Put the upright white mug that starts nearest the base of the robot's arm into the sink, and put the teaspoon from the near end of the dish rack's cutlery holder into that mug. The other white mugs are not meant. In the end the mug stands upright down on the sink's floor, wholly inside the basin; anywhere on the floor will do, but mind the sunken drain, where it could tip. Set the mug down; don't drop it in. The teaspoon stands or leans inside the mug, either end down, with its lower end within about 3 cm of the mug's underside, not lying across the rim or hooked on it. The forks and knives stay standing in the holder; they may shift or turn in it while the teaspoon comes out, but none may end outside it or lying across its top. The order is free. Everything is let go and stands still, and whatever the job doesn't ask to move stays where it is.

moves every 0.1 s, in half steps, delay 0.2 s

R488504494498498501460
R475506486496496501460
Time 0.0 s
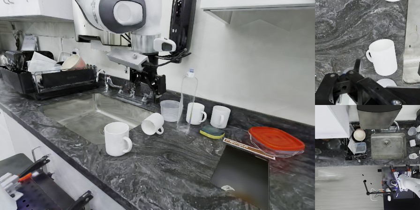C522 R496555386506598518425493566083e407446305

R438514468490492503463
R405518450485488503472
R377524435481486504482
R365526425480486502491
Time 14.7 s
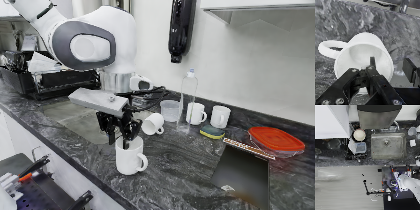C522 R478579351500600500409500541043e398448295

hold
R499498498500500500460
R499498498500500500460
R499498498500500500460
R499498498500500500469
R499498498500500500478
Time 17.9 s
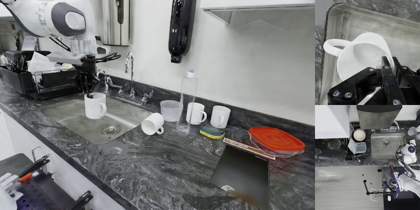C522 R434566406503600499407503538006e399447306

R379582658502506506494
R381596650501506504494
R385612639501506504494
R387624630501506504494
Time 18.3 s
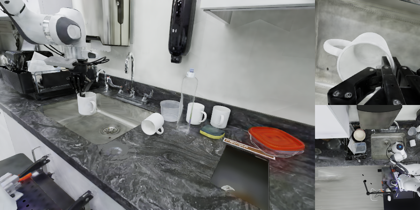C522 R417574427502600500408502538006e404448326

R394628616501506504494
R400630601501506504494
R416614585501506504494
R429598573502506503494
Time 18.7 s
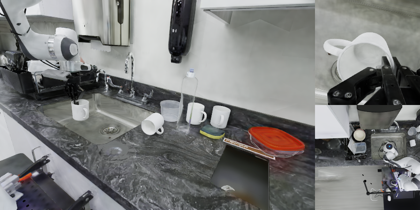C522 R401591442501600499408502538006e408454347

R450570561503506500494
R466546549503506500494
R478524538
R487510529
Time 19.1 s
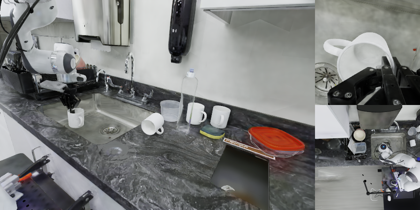C522 R392605449500600498408501539006e409463362

R489502523
R491500519
R489502515
R489502513
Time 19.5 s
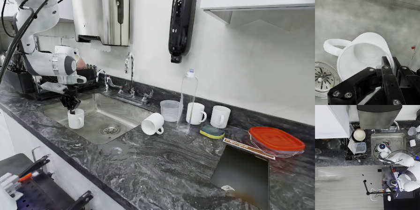C522 R391607451500600498408501539006e409466364

R493504507
R496504505
hold
hold
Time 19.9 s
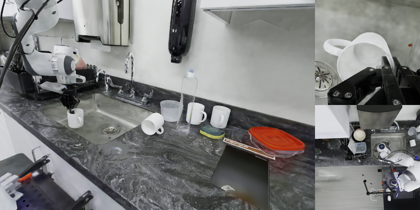C522 R389607453500600499409500541006e408466365

hold
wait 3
R499510498498498497494
R497524500497498492494
R494540502495500489494
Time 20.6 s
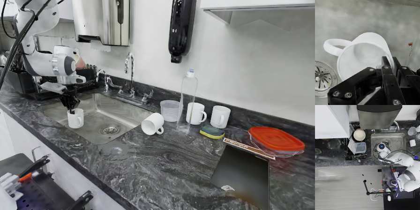C522 R390607453500600500409500541006e408467366

R491550504492500486494
R492546503493500490494
R497536502493500493494
R501524502495502496494
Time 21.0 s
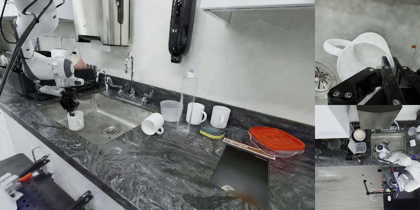C522 R389612453505600499409505540006e406469368

R506516501
R506508498
R505504497
R504504495496500498524
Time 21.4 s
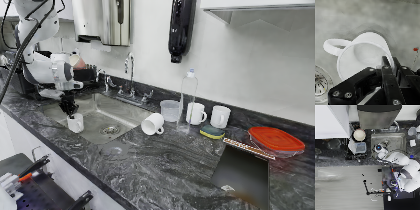C522 R388616454507600498409507540006e405472371

R504504495496500498524
R504504495496500498523
R503504493496500498514
R503506493496500498505
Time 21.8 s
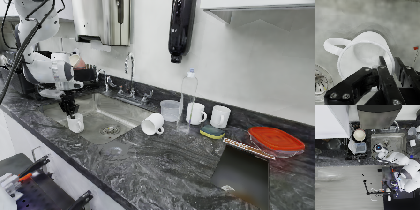C522 R388616454507600498409507540020e405472371

R501506494
R500504497
hold
hold
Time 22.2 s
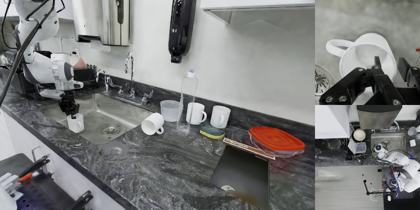C522 R389616453508600496409509540030e404472372

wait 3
R499486498
R499472498
R499432498
R498392497
R490346497500500503488
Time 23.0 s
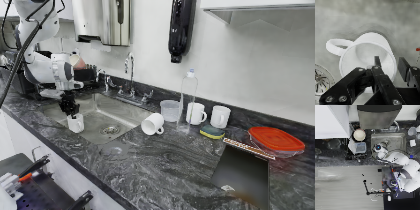C522 R389616454508600496409509540030e404472371

R480316497501500504488
R467304499504494519491
R457306501509490533500
R450314506511486543500
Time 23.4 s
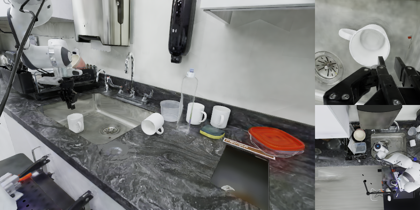C522 R388596457510599497410510541018e404465363

R449322512514486547500
R441328518515484546500
R433332523515484546500
R421352527515484546500
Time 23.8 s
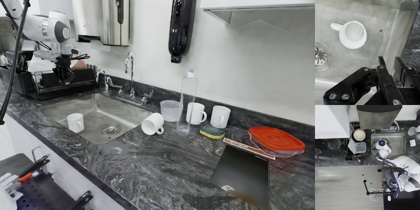C522 R380568461491600503408491538018e404456351

R415370532516484543500
R416404531514486539500
R421430530512488533500
R439458522509490526500
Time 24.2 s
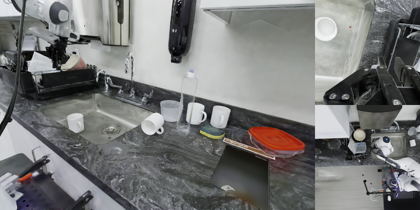C522 R369546466471595509410469531018e404453345

R454474518508492521500
R472488513504494516500
R485494510504496512500
R493496510504496509500
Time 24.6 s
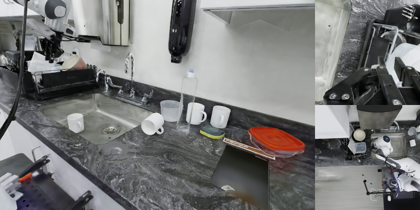C522 R360539468461591512413459527018e404453345

R494494509503496508500
R494494509503496508500
R495494506503496508500
R496496505503498508500
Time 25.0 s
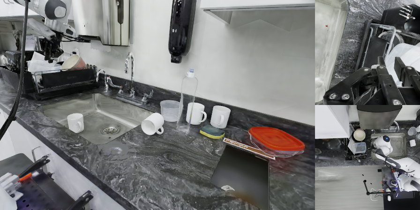C522 R359539469460591512413458526018e404453346

R498498504
hold
hold
hold
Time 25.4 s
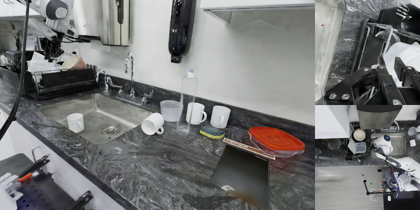C522 R359539470456589512414455525018e405454346

hold
hold
hold
hold
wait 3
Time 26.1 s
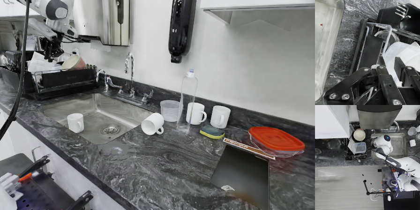C522 R358538470456589512414454524018e405454346

hold
R493502490500504500500
R483502483500506500500
R458502462500516500500
R437502439501524502500
R424500422501530502500
R423500410500532500500
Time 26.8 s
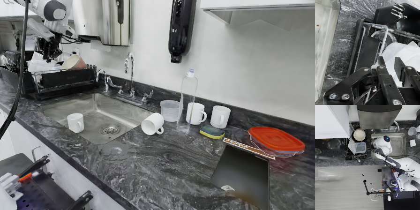C522 R355539469455588514416452527018e404453345

R440510423500528497500
R457522440500522497500
R479526461500516497500
R493528476499510498500
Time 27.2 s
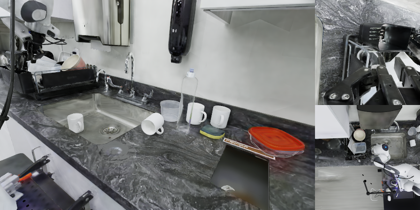C522 R341540461455587520421451536018e400451338

R501516484499508498500
R503506488499506498500
R501500492
R500500490
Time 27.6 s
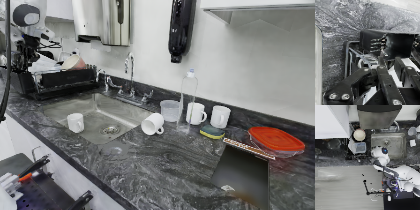C522 R339544458456587522422451539018e399450336

R500500490
R500500490
R500498490
R501498492
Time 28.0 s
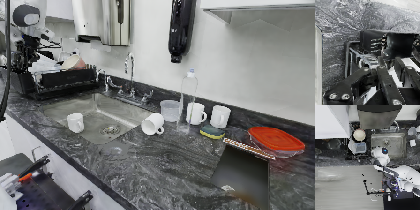C522 R339544458456587522423451540018e399450336

R504496492
R505496494
R505498497
R504500499
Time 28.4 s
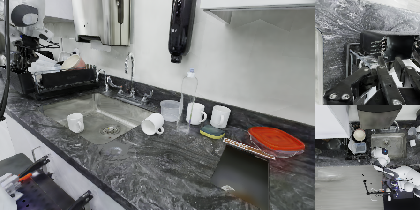C522 R339544457457587522423451541018e398450336

hold
hold
hold
hold
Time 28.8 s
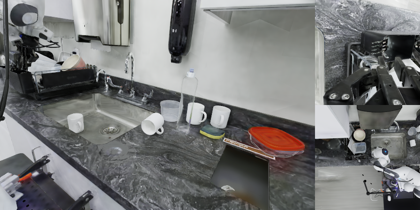C522 R339544457457587523423451541018e398450335

hold
R497502502499506498500
R494504502497514500500
R492510503494528499500
R491514501493538497500
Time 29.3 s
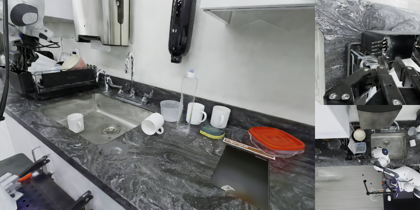C522 R339544457457587523424451543018e398450335

R491516501493540497500
R493516500493536497500
R494520505496524498500
R493526507498514497500
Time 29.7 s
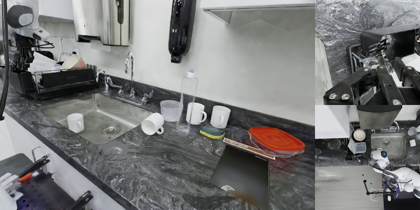C522 R337545457462588527433453557018e398450334

R493528510499506498500
R490530514
R492524516
R493518515
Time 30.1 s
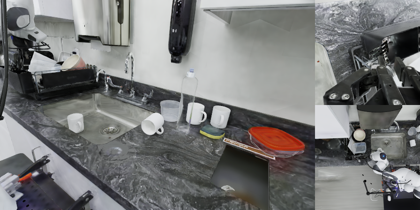C522 R336548457465589529437454563018e397450335

R494512512
R494506512
R494506512
R493504510
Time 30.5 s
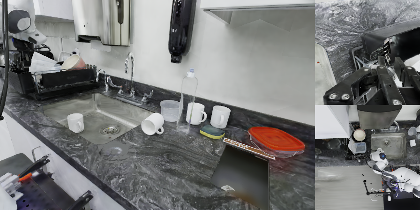C522 R336550457465589529437455563018e397450336

R493502510
R493500507
R495498506
R497498502
